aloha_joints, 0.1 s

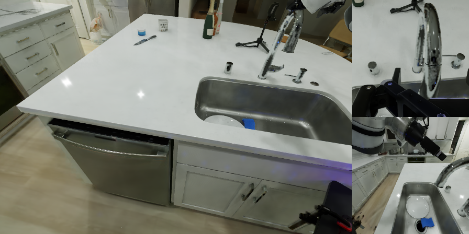R joints -21 2 -8 -106 -55 145 -110, 603 -414 387, 36 -73 -58, -89 -45 1, 89. Camera 452 431 525, 48 -54 -69, -72 -69 4
[-0.363, 0.031, -0.146, -1.852, -0.964, 2.532, -1.925, 1.00]

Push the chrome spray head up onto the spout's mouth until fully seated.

[-0.350, -0.057, -0.136, -1.985, -0.951, 2.510, -1.915, 1.00]
